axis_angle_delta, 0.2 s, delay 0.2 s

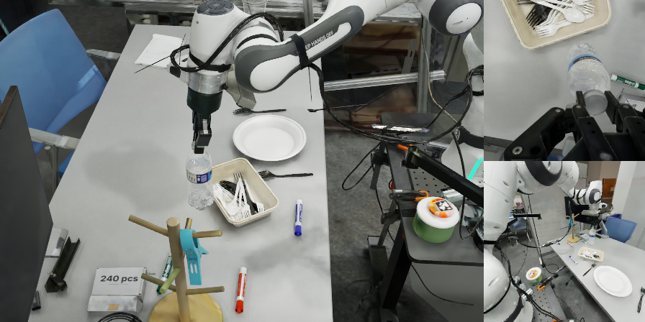R 730 203 265, 14 4 -99, -23 97 0, 30. Camera 579 1131 1071, 4 -74 -68, -100 -6 0

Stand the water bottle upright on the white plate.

position: -0.1 -0.2 0.4; rotation: -0.83 0.55 -0.03 0.4; gripper: 0.0
